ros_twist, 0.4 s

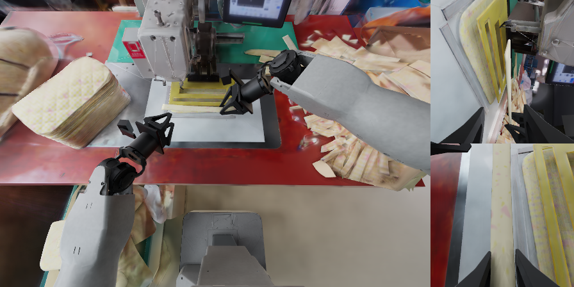R 544 30 82, -12 72 -68, 98 -2 -19, 23. L 491 199 95, 86 -41 -31, 30 -8 95, 37. Camera 261 54 516, 35 0 -94, 1 -100 0

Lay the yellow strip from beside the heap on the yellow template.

right_twist: {linear: {x: 0.002, y: 0.002, z: -0.005}, angular: {x: -0.01, y: 0.01, z: 0.04}}
right_gripper: {position: 0.012}
left_twist: {linear: {x: 0.000, y: 0.000, z: 0.000}, angular: {x: 0.00, y: 0.00, z: 0.00}}
left_gripper: {position: 0.039}
